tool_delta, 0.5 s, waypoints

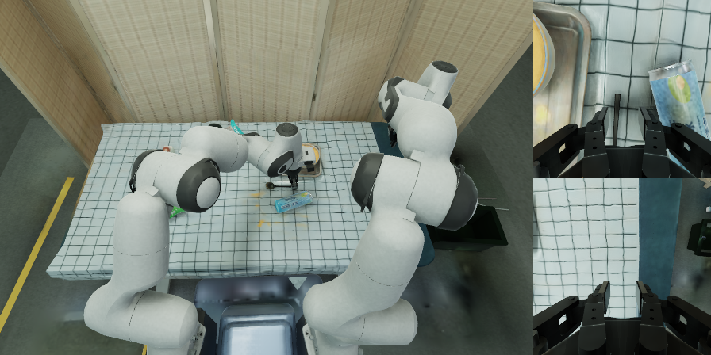R 494 857 701, 0 100 0, 100 0 3, 30. L 123 1048 646, 15 99 1, 10 -1 -100, 35. Camera 1099, 1 84 54, 100 -1 0

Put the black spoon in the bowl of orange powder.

R499500501500499499501 L498493507501502501500
